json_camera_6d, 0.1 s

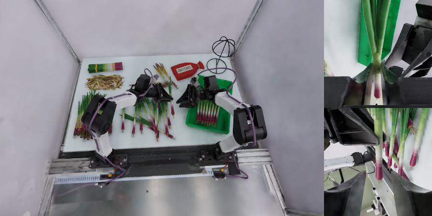R 100 -28 929, -89 8 44, 44 40 81, 43. L 47 -55 965, 88 -1 48, 43 -45 -79, 13. Camera 963, -1 -45 -89
{"right": {"position": [0.100, -0.028, 0.929], "rotation": [0.114, -0.912, 0.394, 0.435, 0.402, 0.806], "gripper": 0.043}, "left": {"position": [0.047, -0.055, 0.965], "rotation": [-0.226, -0.895, 0.384, 0.426, -0.445, -0.787], "gripper": 0.013}}

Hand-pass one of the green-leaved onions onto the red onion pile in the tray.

{"right": {"position": [0.100, -0.028, 0.929], "rotation": [0.114, -0.912, 0.394, 0.435, 0.402, 0.806], "gripper": 0.042}, "left": {"position": [0.046, -0.055, 0.964], "rotation": [-0.226, -0.898, 0.376, 0.430, -0.439, -0.789], "gripper": 0.011}}
